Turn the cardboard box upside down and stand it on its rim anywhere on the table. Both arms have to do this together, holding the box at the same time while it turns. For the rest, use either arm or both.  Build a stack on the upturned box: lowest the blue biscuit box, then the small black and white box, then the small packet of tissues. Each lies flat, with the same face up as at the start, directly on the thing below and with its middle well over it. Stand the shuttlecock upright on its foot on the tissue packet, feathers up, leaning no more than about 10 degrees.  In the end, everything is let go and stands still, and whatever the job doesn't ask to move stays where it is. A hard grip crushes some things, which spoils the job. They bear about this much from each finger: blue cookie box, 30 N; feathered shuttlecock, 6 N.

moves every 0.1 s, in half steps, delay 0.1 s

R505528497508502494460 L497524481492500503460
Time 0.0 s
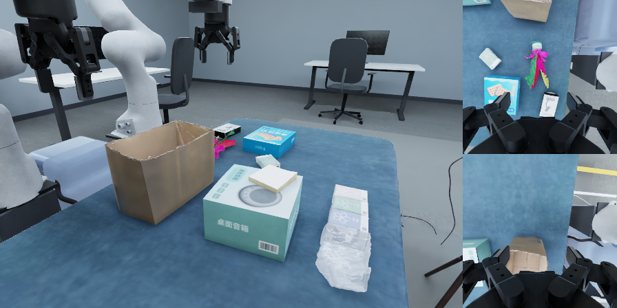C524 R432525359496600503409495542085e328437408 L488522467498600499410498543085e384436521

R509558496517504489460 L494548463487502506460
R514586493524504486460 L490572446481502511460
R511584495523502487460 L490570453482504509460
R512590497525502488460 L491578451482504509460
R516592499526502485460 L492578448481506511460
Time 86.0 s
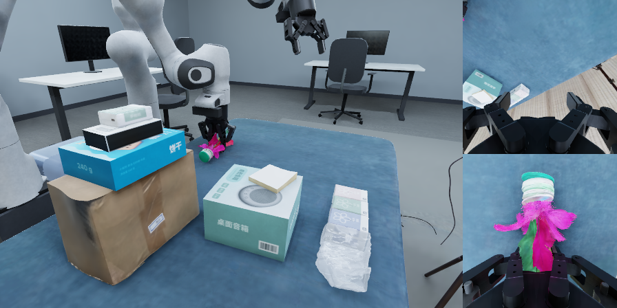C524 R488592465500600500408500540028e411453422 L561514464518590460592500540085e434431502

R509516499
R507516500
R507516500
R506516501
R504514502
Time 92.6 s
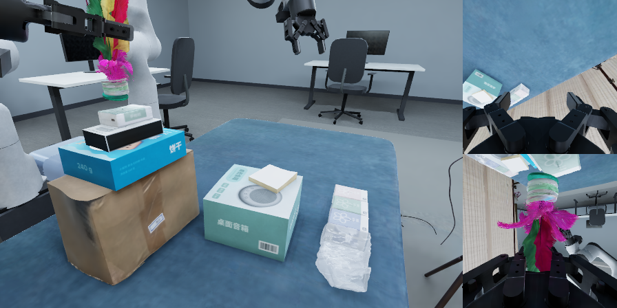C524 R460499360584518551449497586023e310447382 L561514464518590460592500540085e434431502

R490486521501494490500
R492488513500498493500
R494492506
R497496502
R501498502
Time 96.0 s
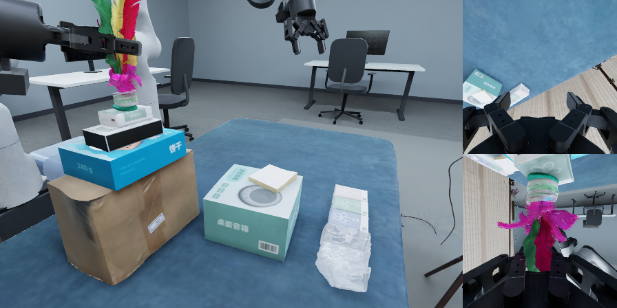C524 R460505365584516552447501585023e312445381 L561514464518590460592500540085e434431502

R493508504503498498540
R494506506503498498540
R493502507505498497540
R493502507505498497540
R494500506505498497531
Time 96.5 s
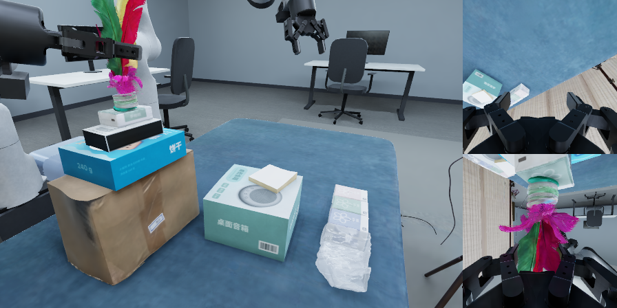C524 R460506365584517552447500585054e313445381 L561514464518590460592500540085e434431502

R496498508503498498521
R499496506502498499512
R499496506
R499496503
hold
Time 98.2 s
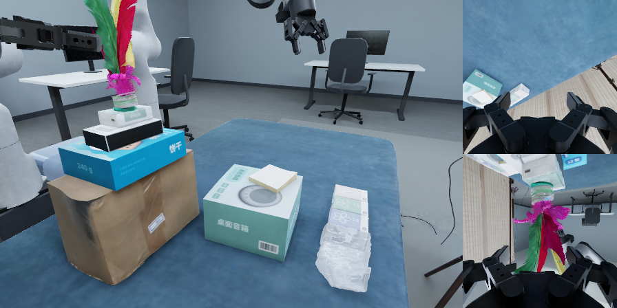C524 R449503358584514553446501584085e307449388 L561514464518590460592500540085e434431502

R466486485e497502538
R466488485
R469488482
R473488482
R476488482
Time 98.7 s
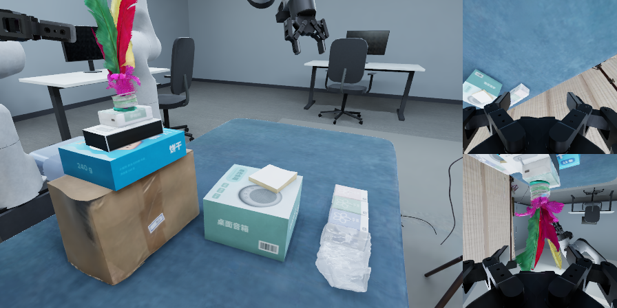C524 R443500356584513553446501584085e304451394 L561514464518590460592500540085e434431502

R479490483
R479490483
R479490483
R480492485e511490519
R485494488e511490517
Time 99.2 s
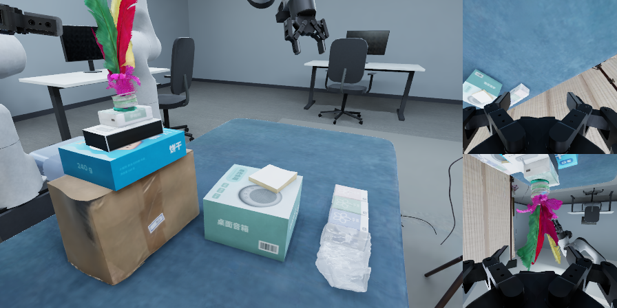C524 R440498354584513553446501584085e304451397 L561514464518590460592500540085e434431502

R489498491
R494502492500500507500
R496502493500500507500
R496502493500500507500
R496504493499500506500
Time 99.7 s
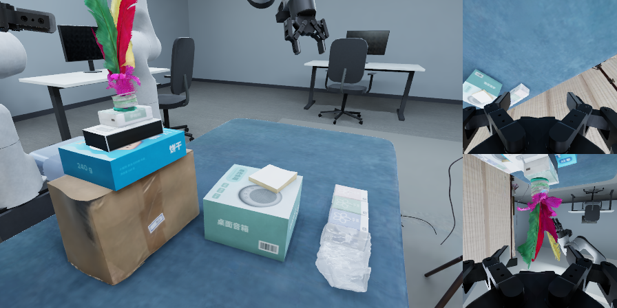C524 R439497353584512553446501584085e304451398 L561514464518590460592500540085e434431502

R498504494
R501504497
R502504499
hold
hold
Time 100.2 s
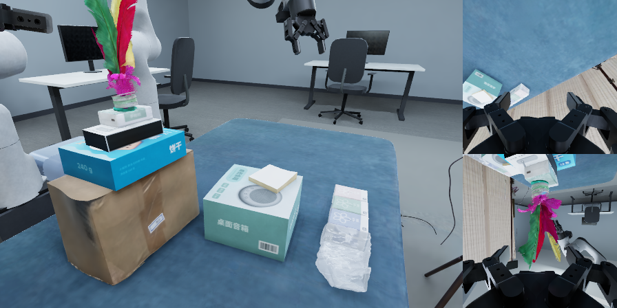C524 R439498353584515553446500584085e305450399 L561514464518590460592500540085e434431502

hold
hold
hold
hold
hold
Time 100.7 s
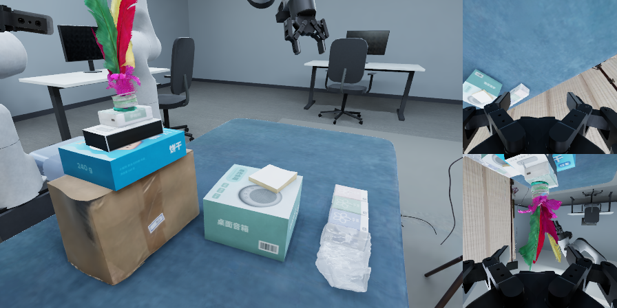C524 R439498352583515553446499584085e305450399 L561514464518590460592500540085e434431502

hold
hold
hold
hold
hold
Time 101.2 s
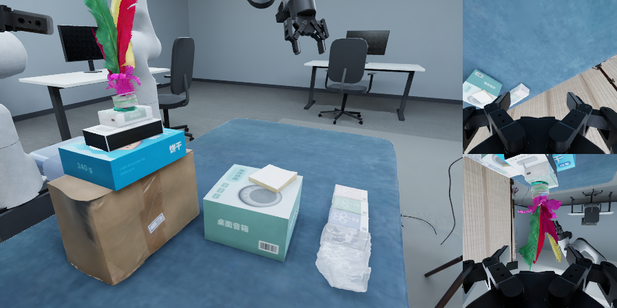C524 R439498352583515553446499584085e305450399 L561514464518590460592500540085e434431502

hold
hold
hold
hold
hold
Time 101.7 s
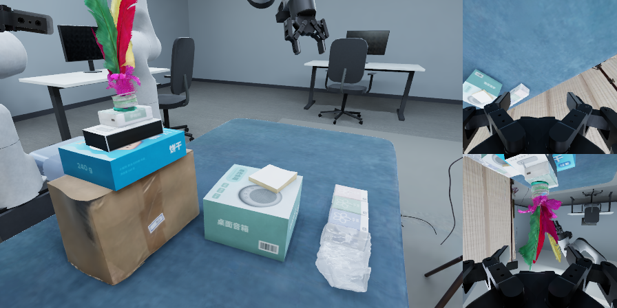C524 R439498352583515553446500584085e305450399 L561514464518590460592500540085e434431502

done
